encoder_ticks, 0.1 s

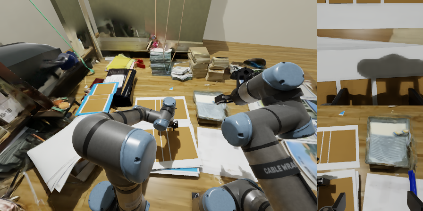R joints -71 -53 -111 -77 81 15, 374 -307 436, 51 1 -86, 2 -100 0, 88. L joints -109 -104 -116 -48 91 -23, 444 -34 59, 3 0 -100, 8 -100 0, 87. Camera -83 -7 894, 68 4 -73, 6 -100 -1
1238,1449,788,1169,2970,2216,88,813,863,725,1503,3079,1783,87

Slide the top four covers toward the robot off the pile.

1238,1449,788,1169,2970,2216,88,807,839,760,1493,3079,1777,87
